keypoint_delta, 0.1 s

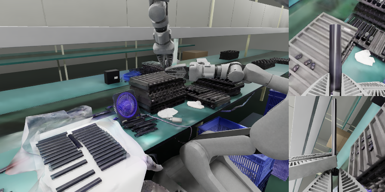R 129 219 952, -96 6 28, 17 90 40, 11. L 125 197 974, 20 82 54, 96 -5 -29, 19. Camera 490, 0 36 93, 100 0 0

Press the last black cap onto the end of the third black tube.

R500500499501504503499495499 L500500500494500502506500498
